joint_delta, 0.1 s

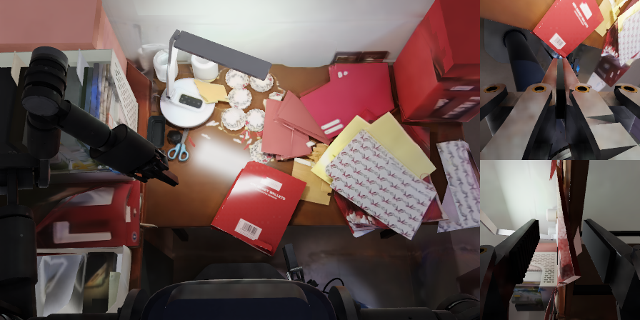R joints -153 106 79 -90 155 59 -94, 209 -140 13, 98 22 0, 0 1 -100, 44. L joints 11 75 112 96 -100 -128 78, 323 144 334, -12 -48 -87, 33 -85 42, 0. Camera 54 0 1205, 34 -1 -94, -2 -100 0

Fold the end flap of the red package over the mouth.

R494494503498502507502502
